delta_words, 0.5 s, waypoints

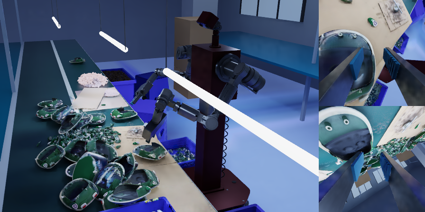R -176 743 2109, -56 56 -61, 41 -45 -79, 32. L -48 766 1599, -18 82 54, 54 -37 75, 37. Camera 858, 0 34 94, 100 0 0

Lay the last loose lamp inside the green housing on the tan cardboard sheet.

R down 2 near 1 tipaway 0 open 1 L left 87 down 39 away 112 tipnear 24 cw 23 tipleft 7 open 17
